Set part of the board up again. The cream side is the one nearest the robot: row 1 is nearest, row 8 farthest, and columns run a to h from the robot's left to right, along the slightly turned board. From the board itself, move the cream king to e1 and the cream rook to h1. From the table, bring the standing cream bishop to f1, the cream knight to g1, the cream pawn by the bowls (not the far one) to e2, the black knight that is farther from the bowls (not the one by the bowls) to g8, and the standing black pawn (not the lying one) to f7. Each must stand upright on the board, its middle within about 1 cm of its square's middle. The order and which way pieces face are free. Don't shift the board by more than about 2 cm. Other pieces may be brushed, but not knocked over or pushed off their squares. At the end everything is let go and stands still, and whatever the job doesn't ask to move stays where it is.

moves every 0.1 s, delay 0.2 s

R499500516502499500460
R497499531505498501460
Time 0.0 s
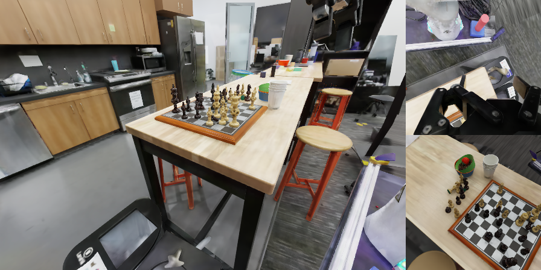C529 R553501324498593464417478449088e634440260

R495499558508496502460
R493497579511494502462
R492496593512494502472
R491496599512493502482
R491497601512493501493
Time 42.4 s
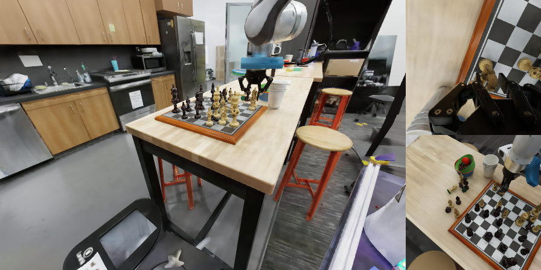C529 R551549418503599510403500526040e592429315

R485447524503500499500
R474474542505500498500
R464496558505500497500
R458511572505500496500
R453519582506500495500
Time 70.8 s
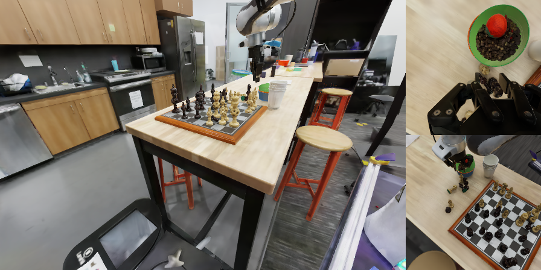C529 R571542473515599501501500400043e586458356

R501519498
R501519499
R501520500
R501520501
R501522502
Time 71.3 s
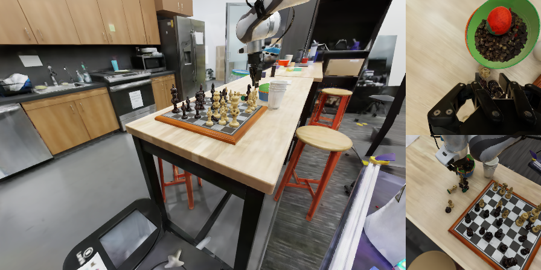C529 R571549471515599501502500400043e586458356

R501521504
R501520504
R501514505
R501509505
R501505505
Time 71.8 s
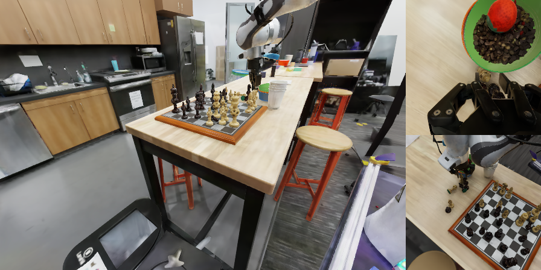C529 R571554471515599500503500400043e586459357

R501504505
R501504505
R501504505
R501503505500499500460
R501502505500499500460
R500500505500499500460
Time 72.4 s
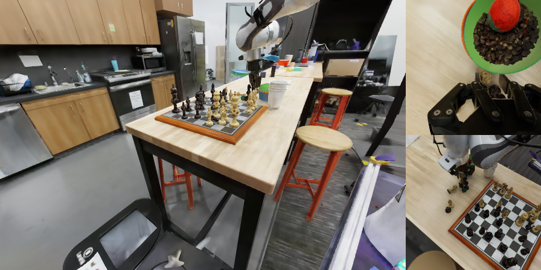C529 R571556471515599500503500400041e586459357

R500499504500499500470
R500499502500499500479
R500499500499499500479
R500499499499500500479
hold
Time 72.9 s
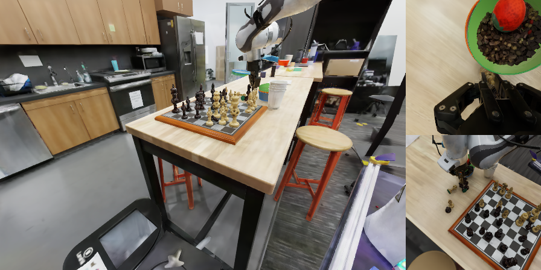C529 R571556472515599501504501400021e586460358

R501499497
R501499497
R501499497
R500499497
R500499498
hold
